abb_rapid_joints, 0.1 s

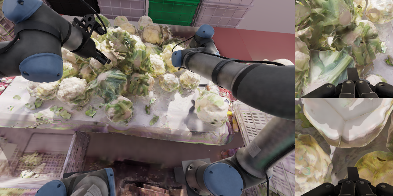R joints -80 -113 -99 -49 94 -131, 653 -312 115, 16 10 -98, 63 75 18, 0. L joints -83 -79 -109 -64 64 52, 503 120 344, 34 -40 -85, -77 -64 0, 0. Camera 70 2 757, 49 -9 -87, -9 -99 5
T_ROB_R: MoveAbsJ [-80.4,-112.6,-99.0,-48.9,94.3,-130.7], vmax, fine, tool0;
T_ROB_R: g_MoveTo 0.1;
T_ROB_L: MoveAbsJ [-82.6,-78.8,-108.5,-64.2,63.9,52.2], vmax, fine, tool0;
T_ROB_L: g_MoveTo 0.3;

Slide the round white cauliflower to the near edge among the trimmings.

T_ROB_R: MoveAbsJ [-79.9,-115.6,-100.3,-44.9,94.0,-130.2], vmax, fine, tool0;
T_ROB_R: g_MoveTo 0.0;
T_ROB_L: g_MoveTo 0.6;
